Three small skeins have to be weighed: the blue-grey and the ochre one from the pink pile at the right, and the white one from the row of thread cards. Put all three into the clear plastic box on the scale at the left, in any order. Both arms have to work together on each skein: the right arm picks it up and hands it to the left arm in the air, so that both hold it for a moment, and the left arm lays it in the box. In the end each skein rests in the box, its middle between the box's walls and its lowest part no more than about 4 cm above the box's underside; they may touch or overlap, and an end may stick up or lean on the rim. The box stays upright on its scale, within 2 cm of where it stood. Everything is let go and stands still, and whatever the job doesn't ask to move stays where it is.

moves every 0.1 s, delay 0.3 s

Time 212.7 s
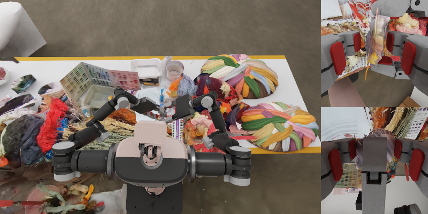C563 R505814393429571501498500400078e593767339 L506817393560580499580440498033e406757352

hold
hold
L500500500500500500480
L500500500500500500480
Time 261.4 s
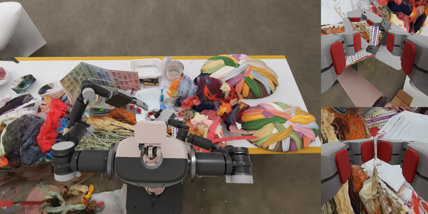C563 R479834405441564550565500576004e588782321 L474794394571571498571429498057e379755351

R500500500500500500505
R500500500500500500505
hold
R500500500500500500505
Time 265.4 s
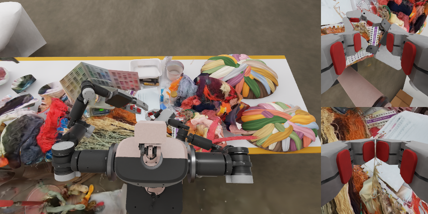C563 R479834405441564550565500576004e588782321 L474794394571571498571429498057e379755351

R500500500500500500505
R500500500500500500506
hold
R500500500500500500506
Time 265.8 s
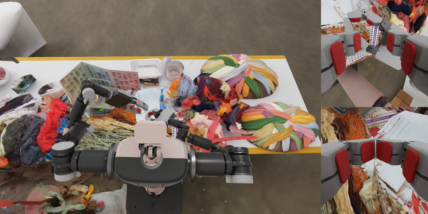C563 R479834405441564550565500576005e588782321 L474794394571571498571429498057e379755351

hold
R500500500500500500506
R500500500500500500505
R500500500500500500505
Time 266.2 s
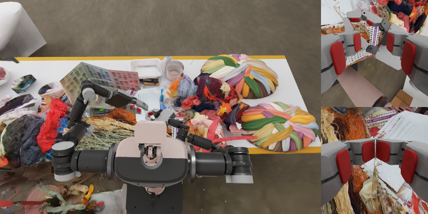C563 R479834405441564550565500576002e588782321 L474794394571571498571429498057e379755351

R500500500500500500505
hold
R500500500500500500506
hold
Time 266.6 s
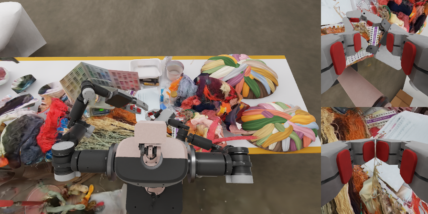C563 R479834405441564550565500576004e588782321 L474794394571571498571429498057e379755351

R500500500500500500506
hold
R500500500500500500505
R500500500500500500506
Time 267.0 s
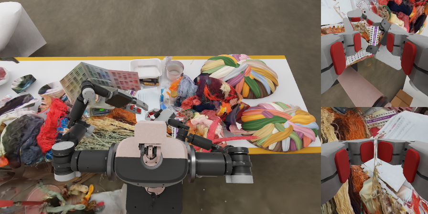C563 R479834405441564550565500576004e588782321 L474794394571571498571429498057e379755351

hold
R500500500500500500506
hold
R500500500500500500506
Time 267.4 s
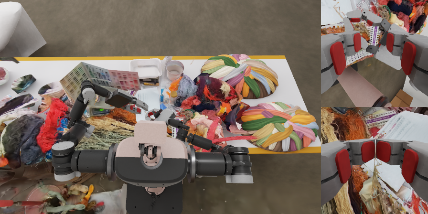C563 R479834405441564550565500576003e588782321 L474794394571571498571429498057e379755351

R500500500500500500505
hold
R500500500500500500506
hold
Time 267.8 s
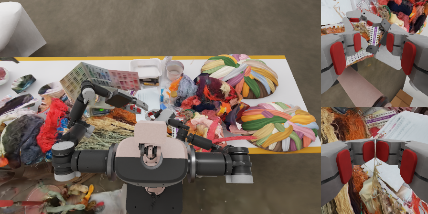C563 R479834405441564550565500576004e588782321 L474794394571571498571429498057e379755351

R500500500500500500506
hold
R500500500500500500505
R500500500500500500506
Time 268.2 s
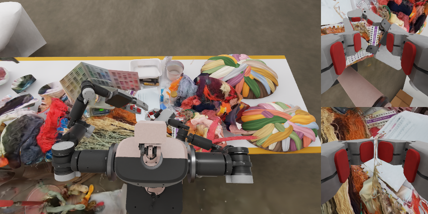C563 R479834405441564550565500576005e588782321 L474794394571571498571429498057e379755351

hold
R500500500500500500506
hold
R500500500500500500505
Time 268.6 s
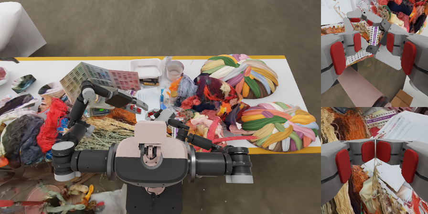C563 R479834405441564550565500576003e588782321 L474794394571571498571429498057e379755351

R500500500500500500506
hold
R500500500500500500506
hold
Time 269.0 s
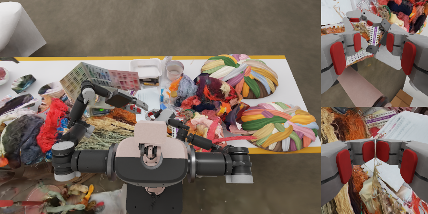C563 R479834405441564550565500576002e588782321 L474794394571571498571429498057e379755351

R500500500500500500506
R500500500500500500506
hold
R500500500500500500506
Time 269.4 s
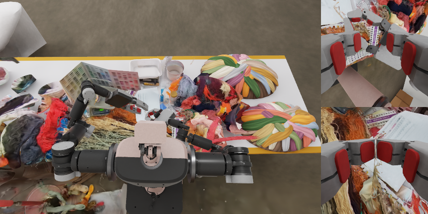C563 R479834405441564550565500576003e588782321 L474794394571571498571429498057e379755351

hold
R500500500500500500506
R500500500500500500505
hold
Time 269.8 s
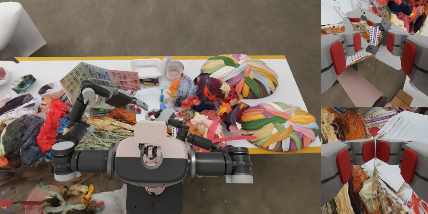C563 R479834405441564550565500576002e588782321 L474794394571571498571429498057e379755351

R500500500500500500506
hold
R500500500500500500506
hold
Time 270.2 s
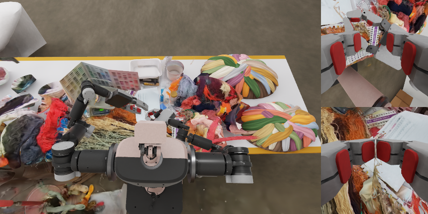C563 R479834405441564550565500576003e588782321 L474794394571571498571429498057e379755351

R500500500500500500506
R500500500500500500506
hold
R500500500500500500506
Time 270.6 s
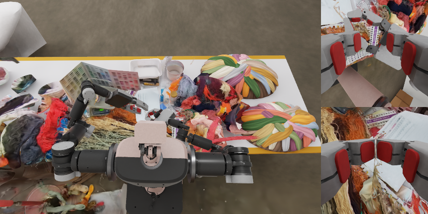C563 R479834405441564550565500576003e588782321 L474794394571571498571429498057e379755351

hold
R500500500500500500506
hold
hold
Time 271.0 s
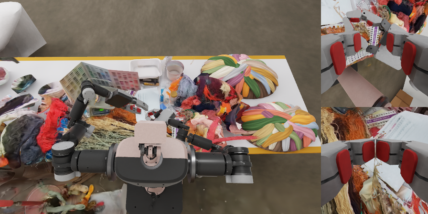C563 R479834405441564550565500576003e588782321 L474794394571571498571429498057e379755351

R500500500500500500506
hold
R500500500500500500506
hold
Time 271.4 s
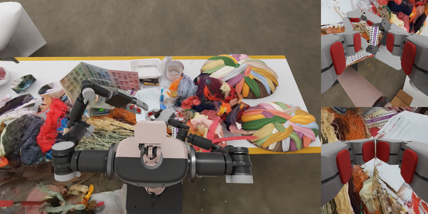C563 R479834405441564550565500576003e588782321 L474794394571571498571429498057e379755351

R500500500500500500506
R500500500500500500506
hold
R500500500500500500506
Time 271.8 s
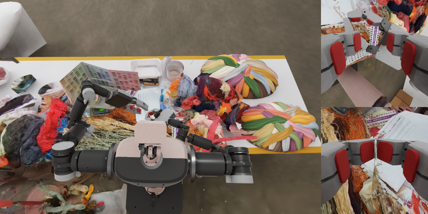C563 R479834405441564550565500576003e588782321 L474794394571571498571429498057e379755351

hold
R500500500500500500505
hold
hold
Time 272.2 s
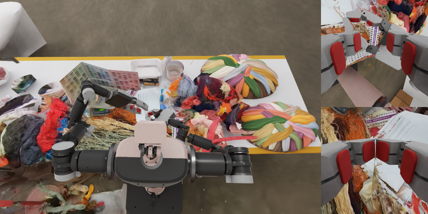C563 R479834405441564550565500576003e588782321 L474794394571571498571429498057e379755351

R500500500500500500506
hold
R500500500500500500505
hold
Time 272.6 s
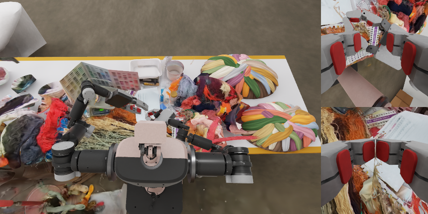C563 R479834405441564550565500576004e588782321 L474794394571571498571429498057e379755351

R500500500500500500506
hold
R500500500500500500505
R500500500500500500506
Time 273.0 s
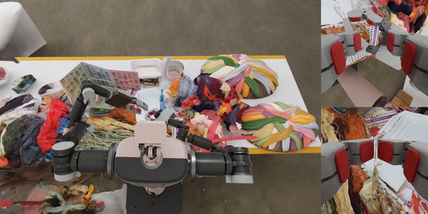C563 R479834405441564550565500576005e588782321 L474794394571571498571429498057e379755351

hold
R500500500500500500506
hold
R500500500500500500506
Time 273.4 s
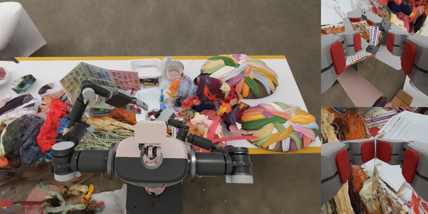C563 R479834405441564550565500576003e588782321 L474794394571571498571429498057e379755351

R500500500500500500506
hold
R500500500500500500505
hold
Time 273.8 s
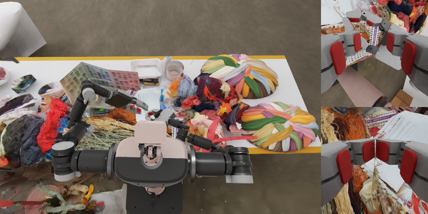C563 R479834405441564550565500576003e588782321 L474794394571571498571429498057e379755351

R500500500500500500506
hold
R500500500500500500505
R500500500500500500506
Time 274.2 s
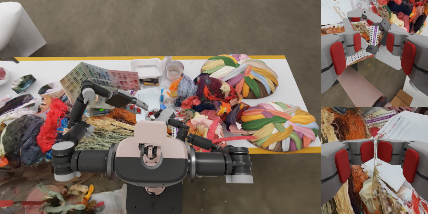C563 R479834405441564550565500576005e588782321 L474794394571571498571429498057e379755351

hold
R500500500500500500506
hold
R500500500500500500506
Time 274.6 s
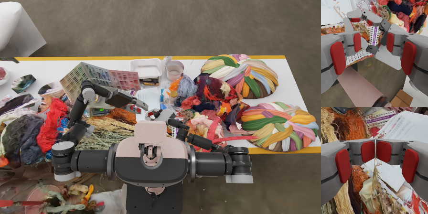C563 R479834405441564550565500576004e588782321 L474794394571571498571429498057e379755351

hold
R500500500500500500506
hold
R500500500500500500505
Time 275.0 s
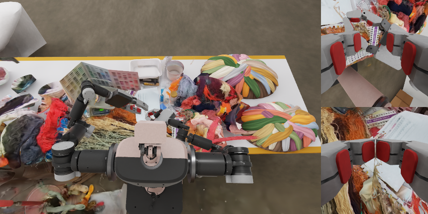C563 R479834405441564550565500576003e588782321 L474794394571571498571429498057e379755351

R500500500500500500506
hold
R500500500500500500506
hold
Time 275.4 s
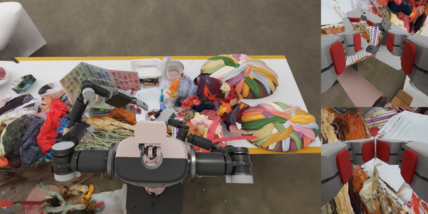C563 R479834405441564550565500576004e588782321 L474794394571571498571429498057e379755351

hold
R500500500500500500506
hold
R500500500500500500506
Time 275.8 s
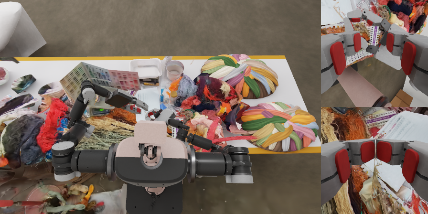C563 R479834405441564550565500576002e588782321 L474794394571571498571429498057e379755351

hold
R500500500500500500506
R500500500500500500505
hold
